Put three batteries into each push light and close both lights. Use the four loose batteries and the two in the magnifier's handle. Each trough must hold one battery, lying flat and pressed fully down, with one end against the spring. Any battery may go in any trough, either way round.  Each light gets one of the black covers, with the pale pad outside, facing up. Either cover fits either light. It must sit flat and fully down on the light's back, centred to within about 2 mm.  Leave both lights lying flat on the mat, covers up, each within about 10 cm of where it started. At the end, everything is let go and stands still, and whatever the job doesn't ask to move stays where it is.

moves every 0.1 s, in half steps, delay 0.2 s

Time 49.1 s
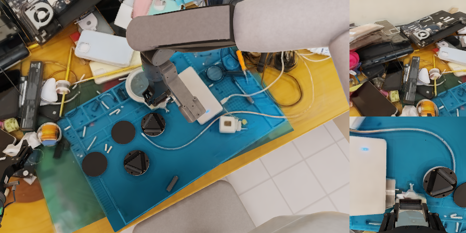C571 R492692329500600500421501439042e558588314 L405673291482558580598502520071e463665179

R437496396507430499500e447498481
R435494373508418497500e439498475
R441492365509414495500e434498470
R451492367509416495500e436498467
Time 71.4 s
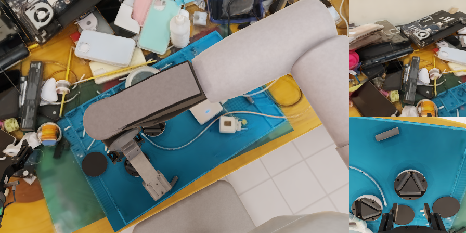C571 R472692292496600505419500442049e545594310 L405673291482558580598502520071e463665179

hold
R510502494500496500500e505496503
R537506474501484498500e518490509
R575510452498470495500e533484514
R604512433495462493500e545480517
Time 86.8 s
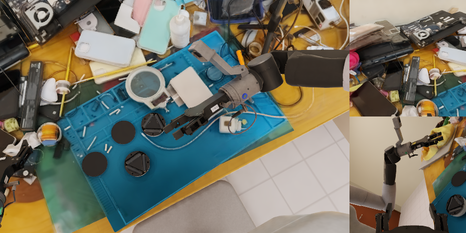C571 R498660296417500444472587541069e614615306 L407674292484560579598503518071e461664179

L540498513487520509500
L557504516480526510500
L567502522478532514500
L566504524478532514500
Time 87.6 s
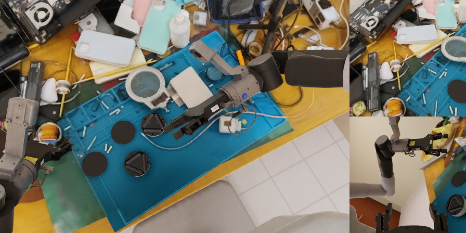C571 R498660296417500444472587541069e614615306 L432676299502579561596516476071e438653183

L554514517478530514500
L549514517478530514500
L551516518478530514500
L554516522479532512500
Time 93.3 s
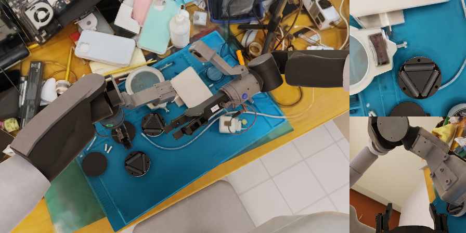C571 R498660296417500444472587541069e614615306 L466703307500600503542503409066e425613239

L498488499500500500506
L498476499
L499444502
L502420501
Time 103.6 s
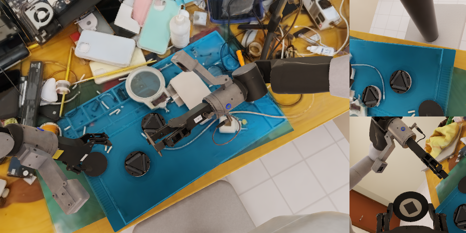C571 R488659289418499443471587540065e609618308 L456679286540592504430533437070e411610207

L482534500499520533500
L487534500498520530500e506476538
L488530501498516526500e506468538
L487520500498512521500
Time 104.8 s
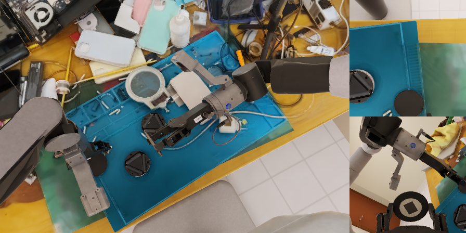C571 R488659289418499443471587540065e609618308 L448693286497600498410497457070e413600222

L495492502
L497496501
hold
hold
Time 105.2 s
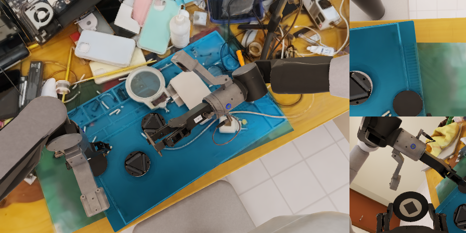C571 R488659289418499443471587540065e608618308 L448693286497600498409496458070e414596224

R494504495502496496500e491498505
R477516480508490488500e472490515
R459534460517480475500e448478528
R455550447530472461500e424460536
R463566448543466452500e407438539
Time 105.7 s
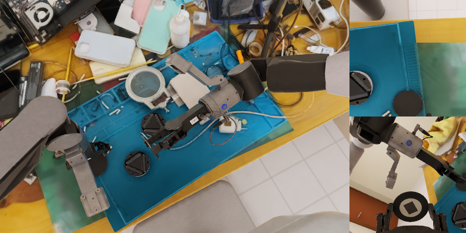C571 R485664286422510438477588543065e602615311 L448693286497600498409496458070e414596224

R485578466558462446500e394418535
R512586503574460440500e389400526
R536578553584462441500e393384510
R552554599592466445500e401378494
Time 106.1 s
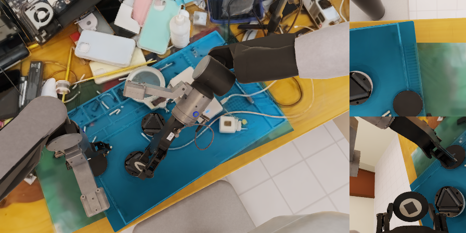C571 R482682280452561437497570571065e585601316 L448693286497600497409496458070e414596224

R561524634592472449500e414382480
R556492641582478460500e432396471
R541474625566484470500e450420471
R526474579540490482500e468450478
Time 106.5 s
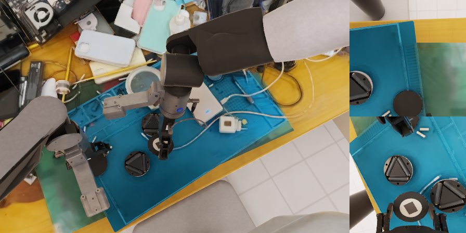C571 R494690303491598483497517598065e568582315 L448693286497600497409496458070e414596224

R509486531517496493500e485478490
R505496509
hold
hold
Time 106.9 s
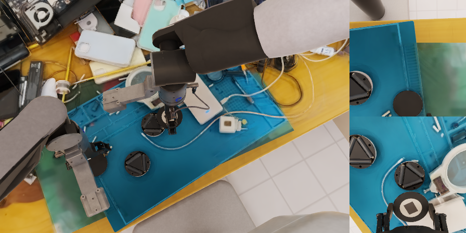C571 R497687314499600500494500600065e563574312 L448693286497600497409496458070e414596224

hold
R490508497
R479512497
R473516496
R474518494
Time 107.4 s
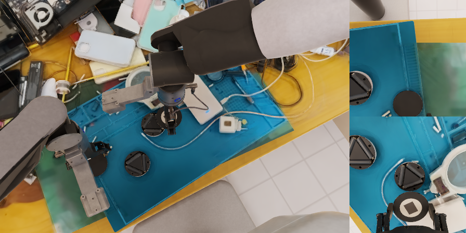C571 R496688313500600500493500600065e561575312 L448693286497600497409496458070e414596224

R482512496
R482512496
R478514496
R472516493
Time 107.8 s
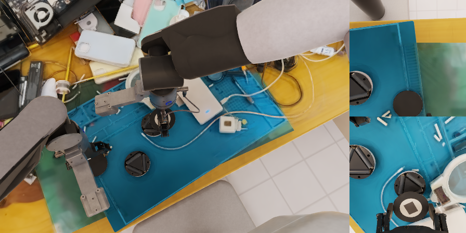C571 R492690313500600501493499600065e557577311 L448693286497600497409496458070e414596224

R472516493
R483512494
R491514496
R492518498
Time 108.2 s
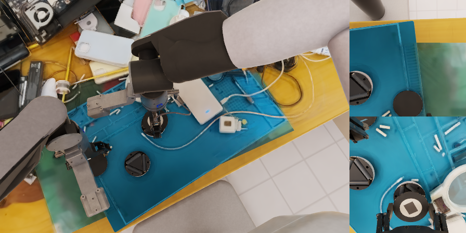C571 R487693312500600501493499600065e553580311 L448693286497600497409496458070e414596224

R495518497
R499516497
R498512499
R500512500
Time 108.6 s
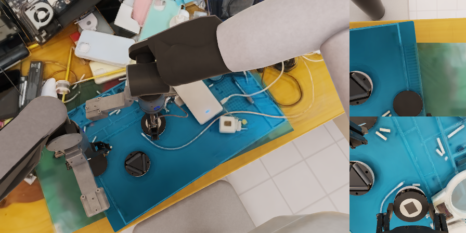C571 R486696312499600500493500600065e552582311 L448693286497600497409496458070e414596224

R500508500e505516504
R501508498
R501506498498502499514
R501504498498500499505
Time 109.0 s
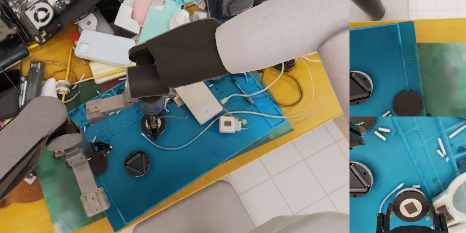C571 R486697312499600501493499600065e552583311 L448693286497600497409496458070e414596224

hold
hold
hold
hold
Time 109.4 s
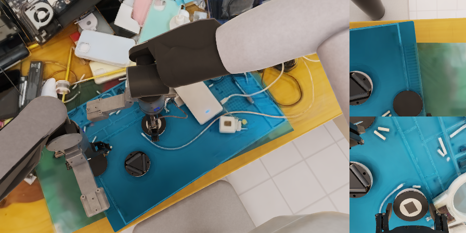C571 R486697312500600500493500600069e552583311 L448693286497600497409496458070e414596224

R500486500
R499472502
R508444502
R518426504
R513448506
R502478505
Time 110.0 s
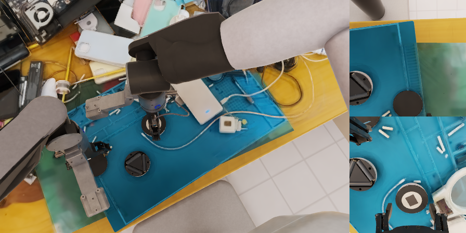C571 R488689312500600499493501600069e554580311 L448693286497600497409496458070e414596224

Re497490496
hold
hold
hold
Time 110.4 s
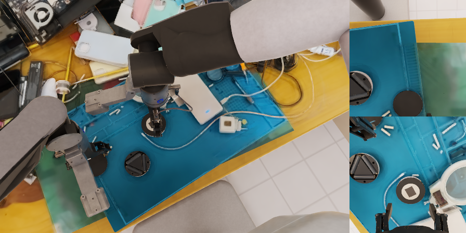C571 R488686312500600500493500600069e556576311 L448693286497600497409496458070e414596224

R500504491495502502500e505504503
R495512464480506510500e521518512
R487520431459512520500e540540524
R480518408440518527500e559560529
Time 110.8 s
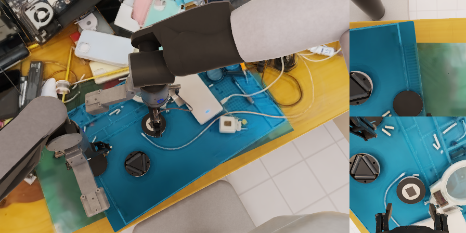C571 R488687310497600494495506600069e559579312 L448693286497600497409496458070e414596224

R476504399428522534500e576576531
R477482406423526543500e592586525
R483460429421530548500e608590515
R496440458424532552500e615590501
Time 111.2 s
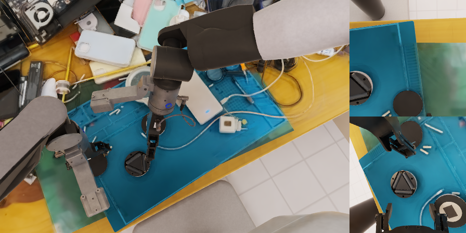C571 R482686290470582452500550586069e572591316 L448693286497600497409496458070e414596224

R514432494432534553500e618584486
R535430519443534552500e618572473
R553438537455532547500e611558465
R566446543464528542500e597544461
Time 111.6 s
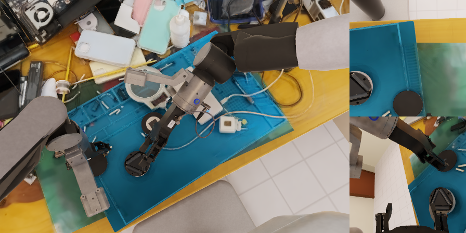C571 R482672286437540433490581558069e591604316 L448693286497600497409496458070e414596224

R569460540474524534500e581530462
R560474532486518524500e561516467
R538486518493512514500e536508480
R514496507497506505500e515504492
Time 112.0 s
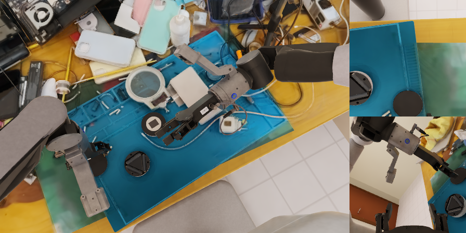C571 R496660295419502442473587541069e609613309 L448693286497600497409496458070e414596224

hold
hold
hold
hold
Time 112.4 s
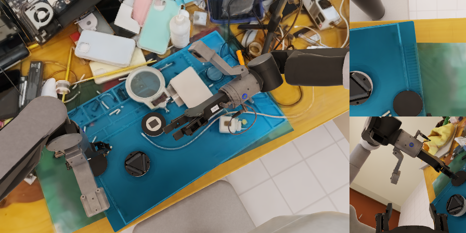C571 R498660296417500444472587541069e613613307 L448693286497600497409496458070e414596224

L501506498
L500510496499500502500
L501514494
L501516494497500501500e507482517
L503516495e508478520
L495510497498500504500
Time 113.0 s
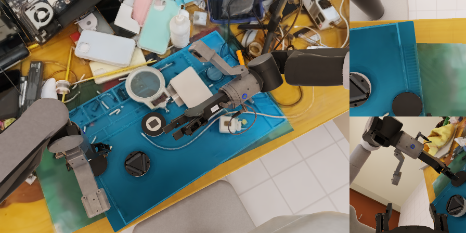C571 R498660296417500444472587541069e613613307 L449695285497600497409496458070e414596224

L496512498
L500514500
L500516500
L500516500e508492515
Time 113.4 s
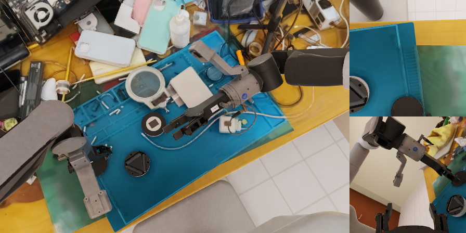C571 R498660296417500444472587541069e613613307 L448697285496600496410495458070e415594226

L500516500e508492515
L497508501
L497508501
L499510502
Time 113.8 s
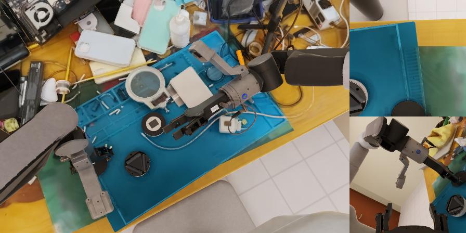C571 R498660296417500444472587541069e613613307 L448700284496600496410495458070e416594228

L500512500
L500510500
L500508500
L500508500
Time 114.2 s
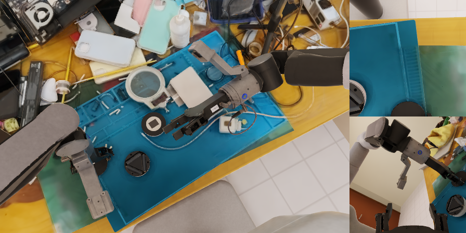C571 R498660296417500444472587541069e613613307 L448701284496600496410495458070e416594228

L500510500e506496510
L500510500e505496512
L496506503
L500500500
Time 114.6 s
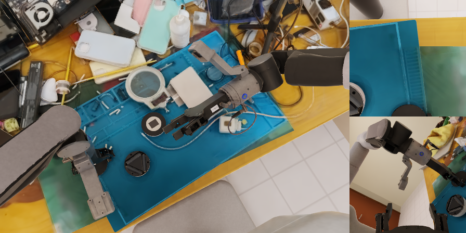C571 R498660296417500444472587541069e613613307 L449702284496600496409495458070e417594229

hold
hold
hold
L500502500500500500495
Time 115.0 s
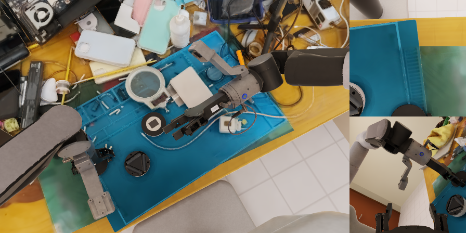C571 R498660296417500444472587541069e613613307 L449702284496600496409495458070e417594229

L500502500500500500495
L500500500500500500492
L498500499500500500492
L498502499500500500492
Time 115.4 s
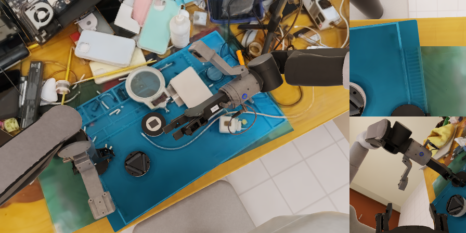C571 R498660296417500444472587541069e613613307 L449702284496600496409495458066e417594229

L498502499500500500495
L498500499500500500506
L498488499
L498476499
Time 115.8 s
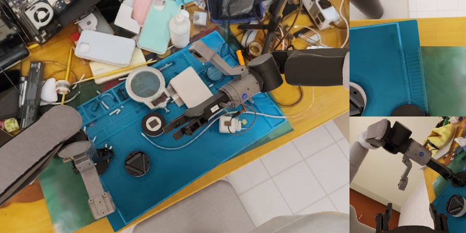C571 R498660296417500444472587541069e613613307 L449702284496600496409495458066e417593229

L501444503
L503418504
L502440510
L501476507
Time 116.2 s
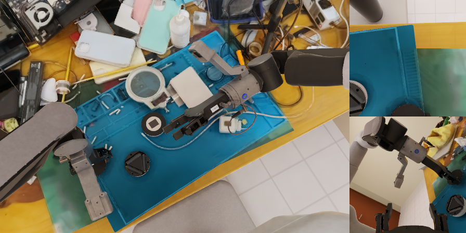C571 R498660296417500444472587541069e613613307 L449694283496600495410494458066e416590227

L502496501
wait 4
L523490502500492487500
L547482503500486473500
L550478507502482468500
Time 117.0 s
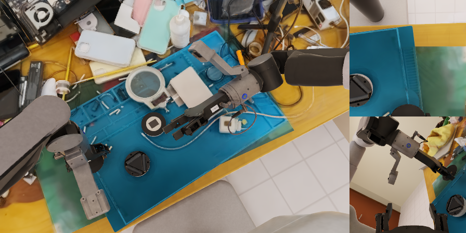C571 R498660296417500444472587541069e613613307 L451690284500600495410498456066e415588225

L548480506502480468500
L547482505501480467500
L546482507501480467500
L542482505502480468500
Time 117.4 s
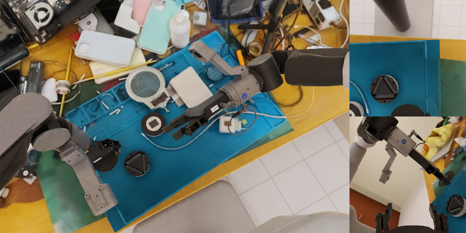C571 R498660296417500444472587541069e613613307 L461686285524597498419518445066e414589221

L540480504502480468500
L539480501501480467500
L538480503501482467500
L537482502501482467500
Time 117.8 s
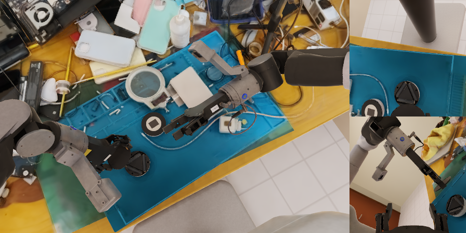C571 R498660296417500444472587541069e613613307 L470681286545589504434537434066e412592216

L535482501501480467500
L531482500501480467500
L531480500501482467500
L529480501501482467500
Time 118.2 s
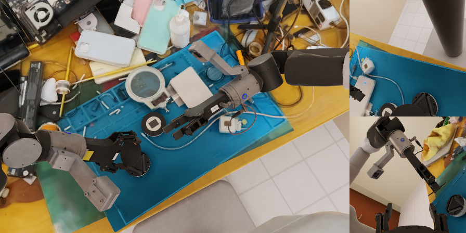C571 R498660296417500444472587541069e613613307 L477677287564576512454551427066e410596210

L526482502501480467500e496532467
L524482501501480467500e496532467
L525482499501480465500
L521482499501482467500
